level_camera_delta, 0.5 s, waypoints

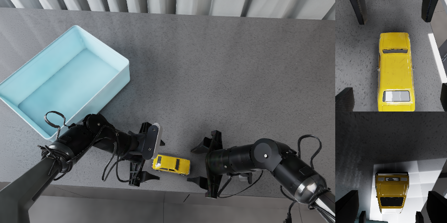R 70 636 138, -59 80 8, -16 -2 -99, 70. L -27 640 153, 65 76 -11, -15 -2 -99, 88. Camera 686, 0 91 42, 100 0 0

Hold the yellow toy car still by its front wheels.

R486527502501499501501 L500500500500500500501
